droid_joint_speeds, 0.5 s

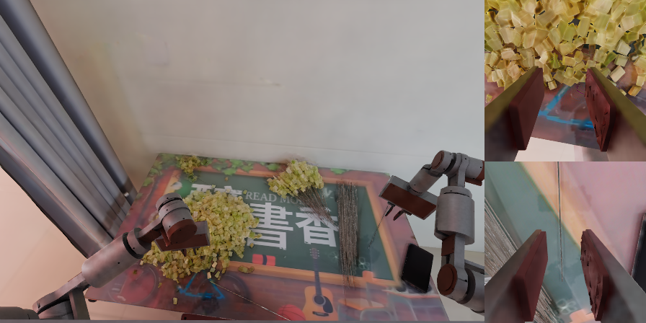R joints 131 -71 -71 -59 1 103 14, 515 -574 107, 0 0 -100, -65 -76 0, 22. L joints -101 -91 146 -102 -9 109 -66, 375 175 98, 0 -1 -100, 13 -99 1, 28. Torso joints 168. Base. Camera 61 0 884, 68 0 -73, 0 -100 0

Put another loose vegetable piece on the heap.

[0.00, 0.00, 0.00, 0.00, 0.00, 0.00, 0.00, 0.74, 0.58, 0.16, 0.18, -0.63, 0.45, 0.20, -0.16, 0.66, 0.000, 0.000, 0.000, 0.000]
